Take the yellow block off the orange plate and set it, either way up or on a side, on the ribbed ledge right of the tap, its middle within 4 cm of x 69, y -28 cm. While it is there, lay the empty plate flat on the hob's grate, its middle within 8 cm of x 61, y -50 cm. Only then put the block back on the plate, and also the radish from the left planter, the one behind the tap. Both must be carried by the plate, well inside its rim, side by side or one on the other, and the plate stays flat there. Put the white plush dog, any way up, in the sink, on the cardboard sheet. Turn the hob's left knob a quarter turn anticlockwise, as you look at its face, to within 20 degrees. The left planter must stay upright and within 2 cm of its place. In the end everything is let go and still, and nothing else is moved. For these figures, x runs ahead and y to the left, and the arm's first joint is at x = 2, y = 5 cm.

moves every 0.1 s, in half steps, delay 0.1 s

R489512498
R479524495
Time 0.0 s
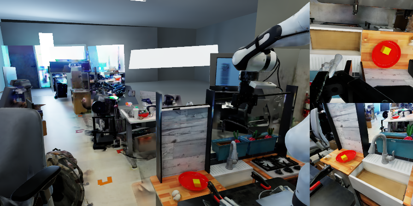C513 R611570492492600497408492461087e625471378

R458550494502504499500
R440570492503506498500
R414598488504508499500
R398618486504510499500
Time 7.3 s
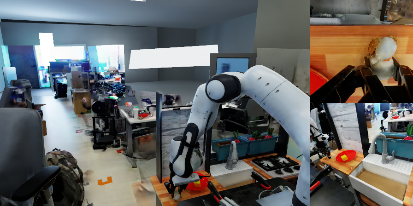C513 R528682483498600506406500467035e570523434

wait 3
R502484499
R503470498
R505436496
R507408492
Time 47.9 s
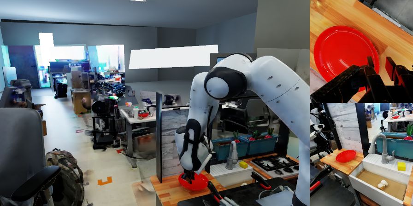C513 R546664489523594525439534428026e558512411

R447518536512508493500
R472510536509506496500
R487504529506504498500
R496500525
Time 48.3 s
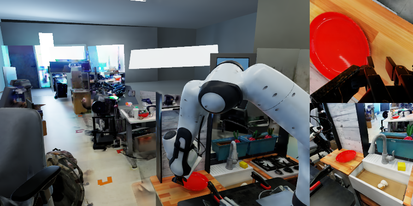C513 R539667491527592528439538431026e553518406

R498498521
R497498517
R496498515
R497500512
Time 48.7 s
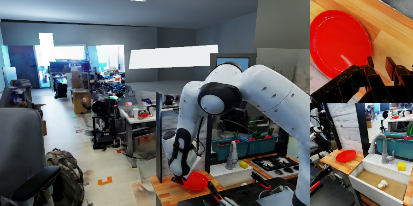C513 R539666492527592528438539432026e552520406

R499500508
R498500504
hold
hold
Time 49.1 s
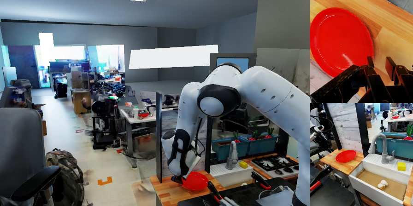C513 R539666493527592529437539433026e552520406

hold
hold
hold
R505512504
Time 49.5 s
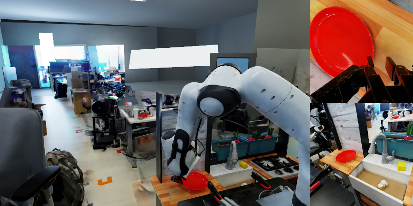C513 R539666493527592529438540432026e551521406

R509524506
R514540512
R515552517
R511556519
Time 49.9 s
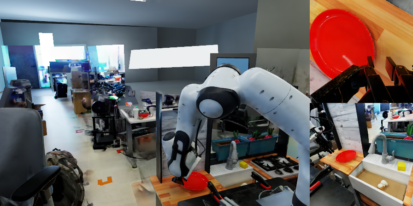C513 R541669494529591528438540432026e551522406

R505556521
R501550519500498507500
R497546517500498507500
R495540514500498507500
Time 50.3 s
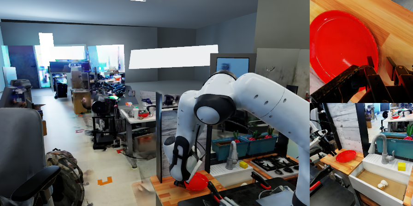C513 R544676496530591528439541432026e550528409

R494536512500500507500
R492532509500500507500
R492528509500500507500
R490522507500500507500
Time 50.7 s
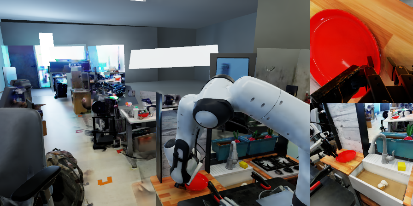C513 R545679497530591528439541432026e550531411

R491518504502500509500
R490514503502500509500
R488512501500500507500
R490510500500500507500
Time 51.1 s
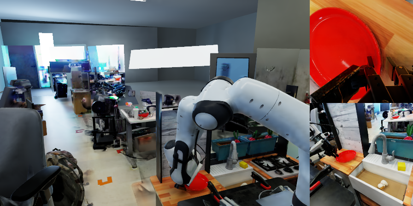C513 R545680498530591529439542432026e549533412

R490510500499500508500
R493510500500500507500
R497506502
hold
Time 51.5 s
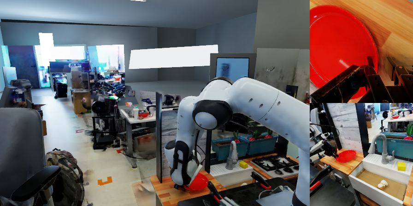C513 R544681498528592529438540432026e550533413

hold
hold
hold
hold
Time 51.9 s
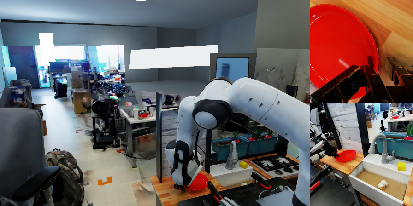C513 R544681498527592529437539433026e550533413

hold
R500498497499498498474
R500496497499498498474
R500496497499498498477
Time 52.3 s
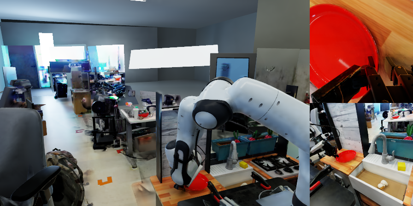C513 R544681498527592529437539432018e550533413

R502494499500500500487
R500496497
R500496497
R506484495500506497500
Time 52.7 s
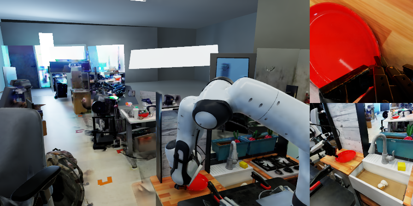C513 R544681498527592529438539432004e550533413

R511470494502512496497
R518440491505524494497
R527412485507534490497
R532398479508540487497
R534392472508542487497
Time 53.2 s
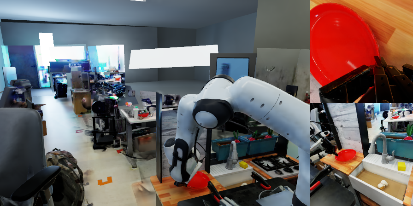C513 R545674500533590529433544440003e550530410

R530408470506536491497
R529424471505532494497
R524450475503524498497
R520468480502518499497
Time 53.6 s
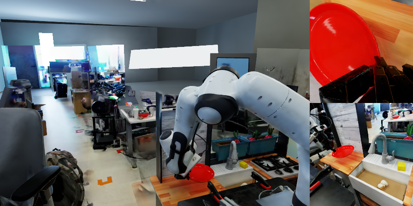C513 R548664498540587527428549450003e549524404

R514480482500512500497
R511484484500510500497
R509484486500510500497
R508484487500510500497
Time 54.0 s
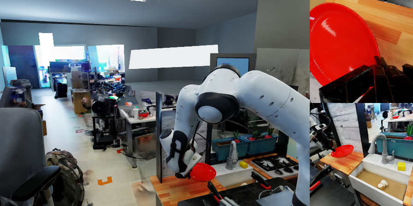C513 R549663497541587527427549452003e549523403

R505484486498508501497
R502486489
R501492494
R502496499
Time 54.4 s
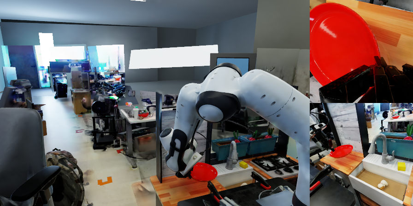C513 R549661496542587525426549454003e549522402

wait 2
R500504503
R500504503
R500504503
R500504503
R500504503
R500504503
R500504503
R504490499
R508474497
R520444490
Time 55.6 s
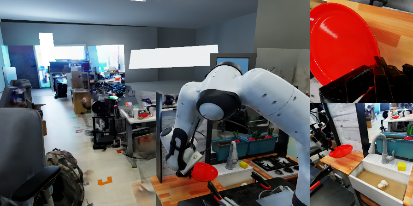C513 R550661495542587525425549455003e550520401

R531414485
R553376474
R569350466
R593338464496496501497
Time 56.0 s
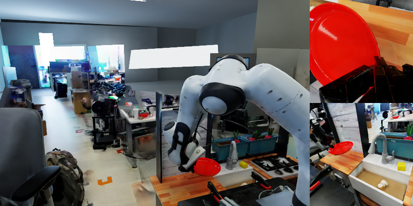C513 R554650497542587526425550457003e553514398

R609340462494496502497
R627358471492496503497
R641378478491496504497
R650406494491496504497
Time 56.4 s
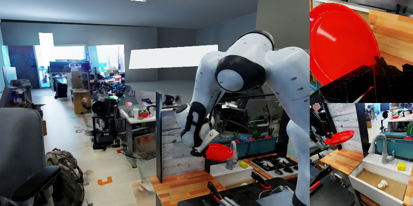C513 R572628496544586527425552458003e564497392

R654428506492494506497
R654450523493494508497
R650466538496492508497
R650478551499492508497
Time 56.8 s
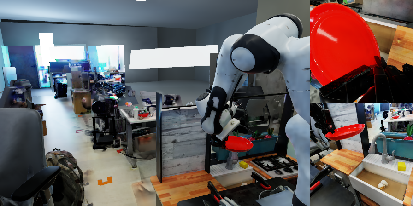C513 R598617498545586522425550457003e577487394

R651484563500490507497
R654486571502490506497
R653486576502490506497
R648494580504490505497
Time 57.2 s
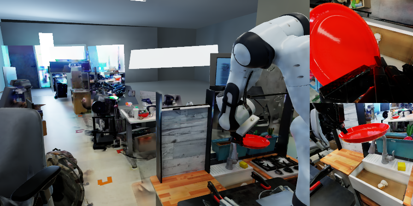C513 R624616504544588521424548456003e585485404

R645496589504490505497
R644508598505490504497
R643518603504492502497
R642536609506492501497
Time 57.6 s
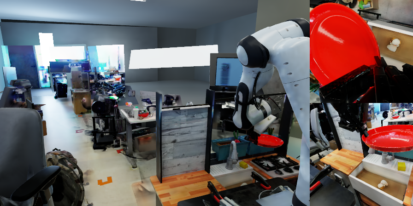C513 R651618514541589521423546455003e597487419

R642554612504494499497
R637576615503494498497
R634594618502494496497
R618616619501492494497
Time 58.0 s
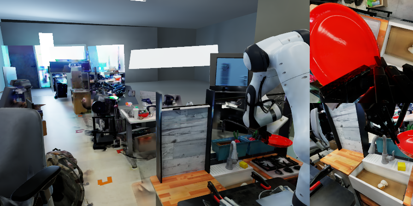C513 R673625526539589521422545456003e610495434

R605634622502492496497
R573644615502494496497
R547650612502494496497
R521642599503494498497
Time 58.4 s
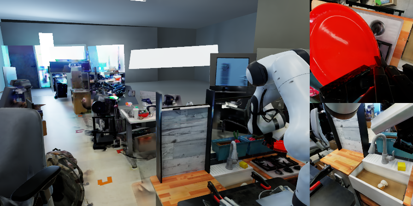C513 R687642538540589520423545455003e619511448

R502632590503492498497
R495614574503494498497
R493598562503496498497
R494584549
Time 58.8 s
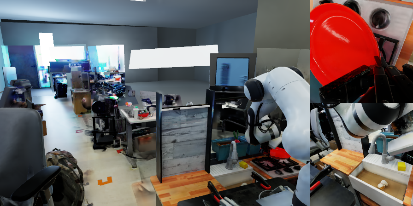C513 R687658546540589521424545453003e622527456

R495576541
R498568531
R498562524
R497556520
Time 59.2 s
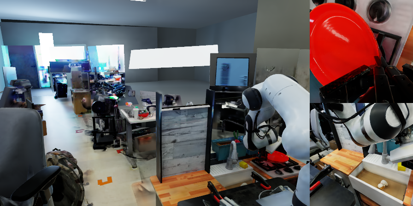C513 R687666549541589521425546453003e623535458

R496550518
R495544516
R493542515
R494534512
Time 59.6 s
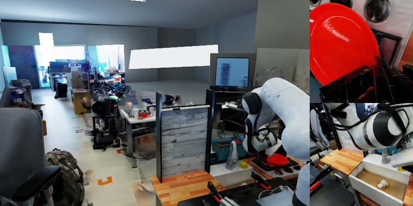C513 R688669550541589521425546453003e623539459

R494528512
R494522512
R494520512
R493520510
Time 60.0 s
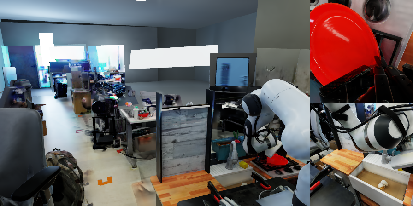C513 R688671550541589521425546453003e623541459

R492520509
R493520508
R496514505
R499506506503498500521
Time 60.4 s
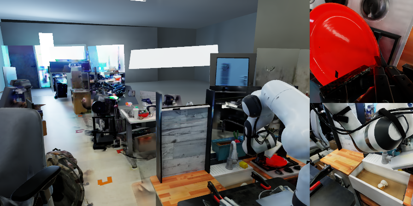C513 R687673551541589522424546454003e624542459

R500500503503498500521
R500498500503498500520
R499498498500498500510
R498500497
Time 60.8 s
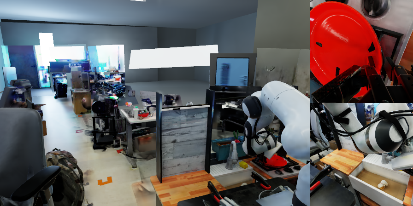C513 R687673552540588523424547454023e624543460

R495500496
R496500495
R496500495
R496500495
R496500495
R496500495
R496500495
R496500495
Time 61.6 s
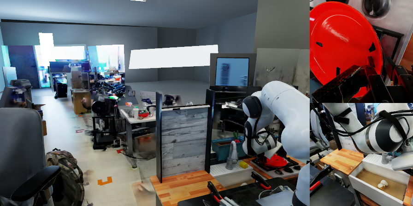C513 R687673552540588523425547454024e624543460

R496500495
R496500495
R491486492
R484472489
R467448482501500504500
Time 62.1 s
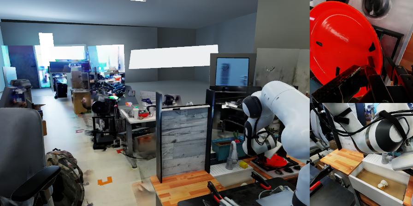C513 R687673552540589523425546453024e624541459

R455422479502498509500
R433422487507492530516
R417430492510488550516
R416456500514484569527
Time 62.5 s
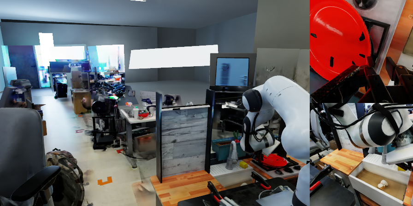C513 R675668551529592526421538451036e630534457

R430472509517480577518
R449484512518482571523
R459500512516484563518
R469512508511490549513
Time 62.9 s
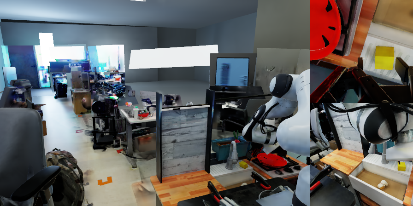C513 R664664553494594534418515445059e651528450

R472528509507494537500
R480534507502498523500
R492534506499500513500
R502530503498502507500
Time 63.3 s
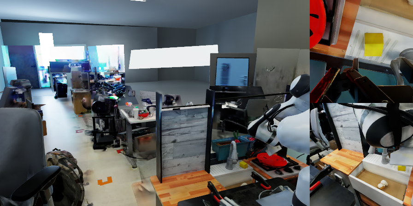C513 R659663554476589538419503442068e666532444

R510524500495502504500
R516522498495502504500
R519520496494504502500
R518520494
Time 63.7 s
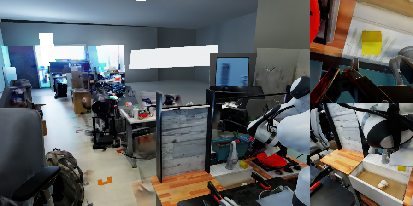C513 R658664555474589538419501441068e667535444

R514516495
R509512496
R503506498
hold
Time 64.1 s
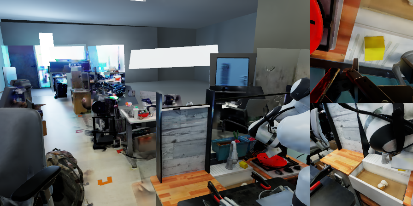C513 R660666555474589537418500443068e667536444

hold
hold
hold
hold
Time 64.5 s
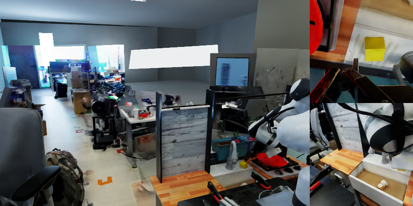C513 R659667555474589537418500442068e667536444

R502496499
R502496499
R503496498
R500496497
R500496497
R500496497
R497508502
R493522508
R488540514500504500500
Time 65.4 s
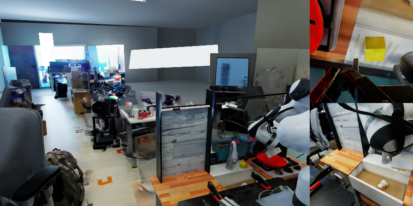C513 R659667555474589537418500442068e666537445

R484554522
R483562527
R484564532503506500500
R488560531504506502500
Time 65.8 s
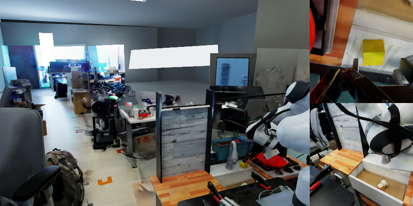C513 R657671556475590536419500442068e664540447

R493556530504506502500
R496548528504506502500
R499544526503506500500
R498540521
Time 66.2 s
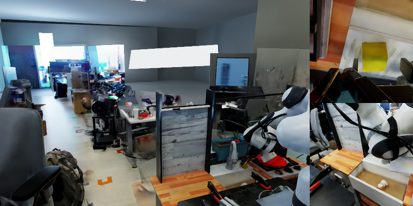C513 R655677558475590536418500442068e662546449

R497536520
R497530517
R499524513
R502522509
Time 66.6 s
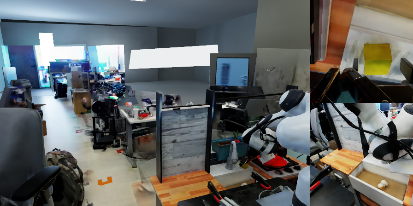C513 R655680560475590536418501443068e661549450

R502520506
R501518504
R501518504
R500516503
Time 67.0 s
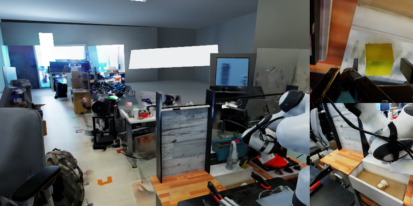C513 R655681560475590537418501443068e661550450

R498512504
R498506504
R499500506
R500496503
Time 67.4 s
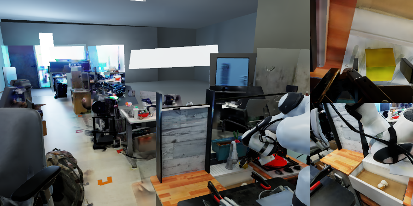C513 R655683561475590537417500444068e661552450

R500496503
hold
hold
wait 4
R500498497500498500460
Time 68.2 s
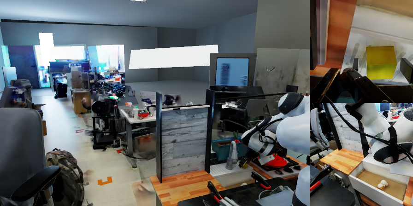C513 R655682561475589537417500444068e660552450

R502496496500500500460
R502496496501500502460
R502496496501500502460
R502496496501500502460
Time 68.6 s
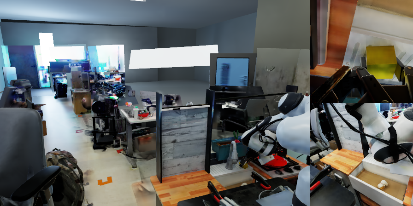C513 R655682561475589537417500444043e661552450

R501498494500500500460
R501488492500498500460
R500476490500498500460
R505446484
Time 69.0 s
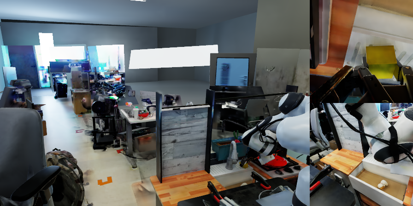C513 R655682562475589538417500444040e661552450

R509420478
R531384467497506500490
R548358457497514500490
R586368452494534499490
